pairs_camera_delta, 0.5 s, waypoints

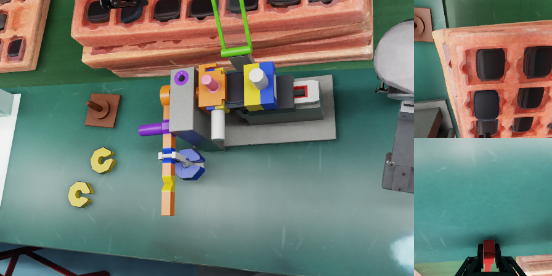R 311 -75 642, 39 -3 92, -91 -16 38, 16. L -108 -226 672, 57 21 79, 9 -98 20, 2. Camera 696, -34 -22 -92

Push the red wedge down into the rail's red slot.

R: position x=-29 y=-18 z=-84 rotation rx=-10.5 ry=-17.2 rz=+26.0 grip=-16 | L: position x=+0 y=+0 z=+0 rotation rx=+0.0 ry=+0.1 rz=+0.0 grip=-1
